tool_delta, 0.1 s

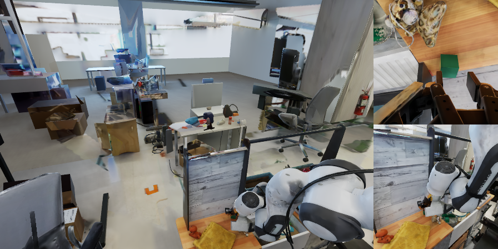R 280 906 739, 1 87 50, -100 -1 4, 37. Camera 972, 0 41 91, 100 0 0

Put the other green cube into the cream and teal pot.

R501499506500500500500
